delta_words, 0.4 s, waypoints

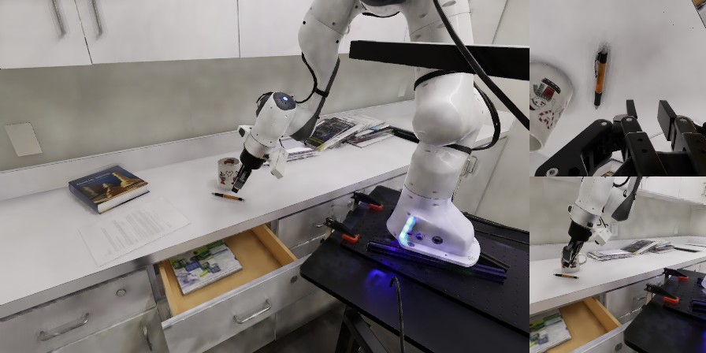R -94 459 800, -42 88 20, -19 13 -97, 28. Camera 555, 0 47 88, 100 0 0

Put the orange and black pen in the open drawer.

R left 13 up 8 away 48 tipnear 3 cw 5 tipleft 5 open 1
